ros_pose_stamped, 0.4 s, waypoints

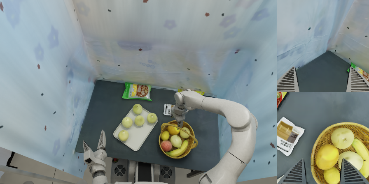R 462 -196 128, -7 -4 -100, -91 -41 8, 85. L 306 318 236, 88 31 -37, 44 -83 34, 119. Camera -4 53 1374, 48 1 -87, 4 -100 1
right_pose: {position: {x: 0.4623, y: -0.1958, z: 0.1276}, orientation: {x: 0.839, y: -0.543, z: -0.018, w: 0.034}}
right_gripper: {position: 0.0847}
left_pose: {position: {x: 0.3056, y: 0.3178, z: 0.2364}, orientation: {x: 0.776, y: 0.288, z: 0.561, w: 0.010}}
left_gripper: {position: 0.1193}

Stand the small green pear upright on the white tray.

right_pose: {position: {x: 0.4180, y: -0.2521, z: 0.1174}, orientation: {x: 0.845, y: -0.531, z: 0.009, w: 0.062}}
right_gripper: {position: 0.0862}
left_pose: {position: {x: 0.3056, y: 0.3175, z: 0.2364}, orientation: {x: 0.776, y: 0.289, z: 0.560, w: 0.010}}
left_gripper: {position: 0.1192}
